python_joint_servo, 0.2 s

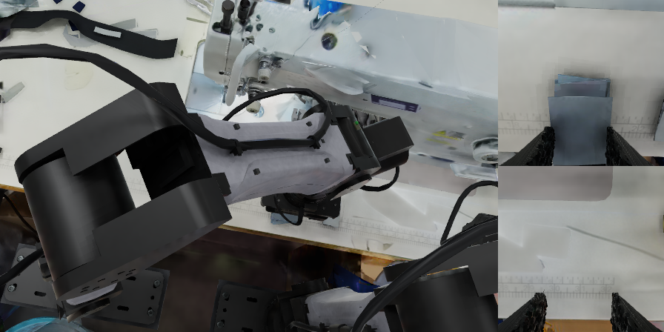R joints -67 94 57 -46 -18 -67, 164 -396 64, 33 1 -94, 0 -100 -1, 44. L joints -57 103 63 -50 0 -59, 167 -116 35, 1 0 -100, 2 -100 0, 36. Camera -3 -2 708, 30 -7 -95, 17 -98 12
right.servo_j([-1.173, 1.636, 1.001, -0.808, -0.320, -1.163])
right.gripper.move(0.044)
left.servo_j([-0.995, 1.790, 1.097, -0.867, -0.009, -1.022])
left.gripper.move(0.036)

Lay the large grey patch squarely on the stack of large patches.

left.servo_j([-0.988, 1.830, 1.098, -0.842, -0.009, -1.009])
left.gripper.move(0.034)
